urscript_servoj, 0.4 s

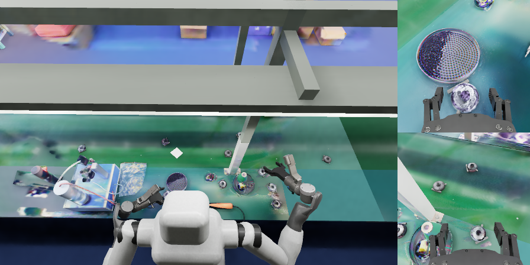R joints -20 42 55 -116 13 58 70, 369 -436 218, 76 32 -57, 37 -93 -3, 72. L joints 48 21 -20 -135 0 20 -59, 246 161 44, 48 -66 -58, -81 -59 -1, 72. Camera -88 -41 1282, 53 1 -85, 2 -100 0
servoj([-0.3532, 0.7362, 0.9551, -2.0255, 0.2231, 1.0087, 1.2242]) # right
rq_move(0) # right
servoj([0.8453, 0.3633, -0.3491, -2.3597, 0.0010, 0.3449, -1.0231]) # left
rq_move(0) # left

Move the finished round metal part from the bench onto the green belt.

servoj([0.8673, 0.3227, -0.3108, -2.3396, 0.0352, 0.3227, -0.9706]) # left
